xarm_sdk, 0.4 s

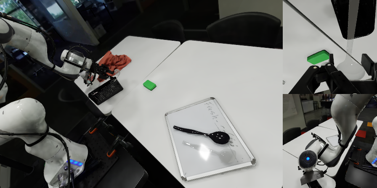R 498 337 159, 44 -30 -84, 65 75 7, 55. Camera 222 -619 684, 30 71 -64, 66 -64 -40
arm.set_servo_cartesian([497.6, 337.1, 159.0, 175.0, 32.1, 136.3])
arm.set_gripper_position(529)

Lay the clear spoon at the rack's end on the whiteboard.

arm.set_servo_cartesian([518.8, 336.0, 135.8, 173.3, 32.8, 135.4])
arm.set_gripper_position(534)
